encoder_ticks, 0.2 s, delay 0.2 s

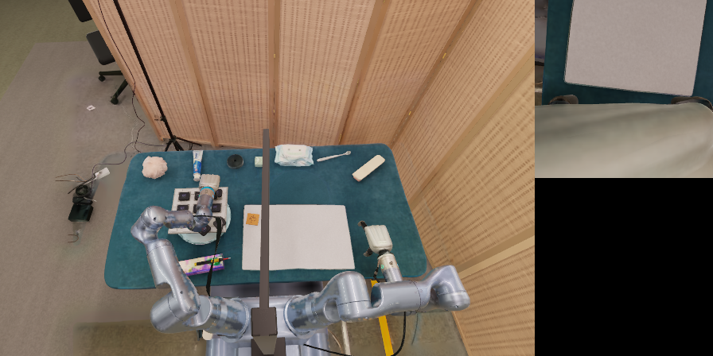R joints 5 -65 -1 -98 -85 78 -15, 287 -392 142, 23 38 -90, 95 9 29, 103, tips -24 69 138, -34 157 144, -32 80 87, -47 77 77, -62 78 66. L joints -67 -79 -13 -81 -3 47 57, 533 209 126, 1 -16 -99, 100 -5 2, 40, tips 0 89 122, 17 126 143, 24 77 98, 36 78 78, 52 78 69. Camera -129 -8 1287, 53 -1 -85, -3 -100 -1
2108,1308,2037,935,1085,2933,1880,103,-24,69,138,-34,157,144,-32,80,87,-47,77,77,-62,78,66,1291,1154,1899,1122,2013,2578,2699,40,0,89,122,17,126,143,24,77,98,36,78,78,52,78,69

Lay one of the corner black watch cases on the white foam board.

2108,1308,2037,935,1085,2933,1880,103,-24,69,138,-34,157,144,-32,80,87,-47,77,77,-62,78,66,1243,1116,1892,1103,1985,2633,2713,22,0,89,122,17,126,143,24,77,98,36,78,78,52,78,69
